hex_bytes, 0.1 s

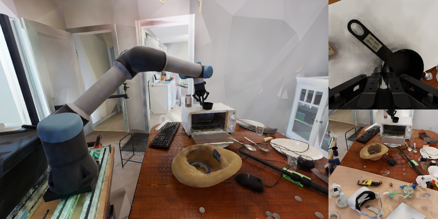R 280 245 991, 17 98 -4, 93 -18 -31, 6. Camera 492, -1 27 96, 100 5 0

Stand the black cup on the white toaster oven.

8017F68098047FA7FD97B
